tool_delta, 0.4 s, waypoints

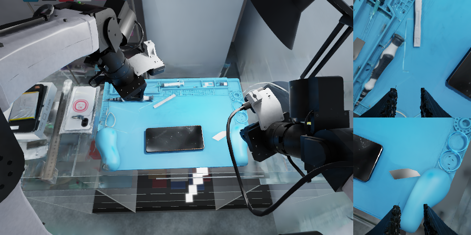R 175 450 209, -24 84 48, 89 -1 46, 24. L -100 467 330, 19 97 12, 58 -1 -81, 25. Camera 561, 1 87 48, 100 -2 0

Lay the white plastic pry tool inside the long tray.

R509503502500504501499 L542502533503498501499
